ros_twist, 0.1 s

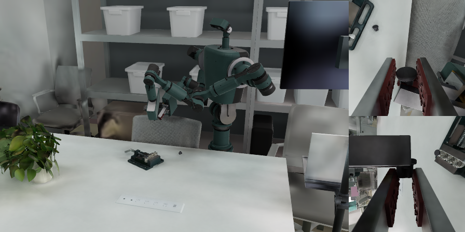R 431 117 245, 67 52 -53, -26 -51 -82, 11. L 455 114 251, -26 -50 -83, -37 -74 56, 17. Camera 939 1742 870, -32 -88 -34, -94 34 0

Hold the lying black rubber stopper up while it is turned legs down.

right_twist: {linear: {x: 0.000, y: 0.000, z: 0.000}, angular: {x: -0.03, y: -0.01, z: 0.01}}
right_gripper: {position: 0.000}
left_twist: {linear: {x: 0.000, y: 0.000, z: 0.000}, angular: {x: 0.00, y: 0.00, z: 0.00}}
left_gripper: {position: 0.012}
